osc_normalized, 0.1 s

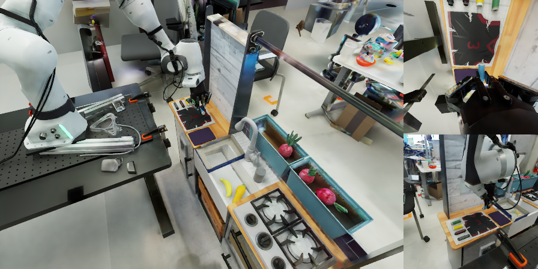R 580 8 96, 8 -21 -97, 99 9 6, 16. Camera 272 -754 811, 25 63 -74, 93 -38 0

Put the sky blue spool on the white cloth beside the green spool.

[0.030, 0.175, -0.011, 0.061, -0.092, 0.015, 1.00]
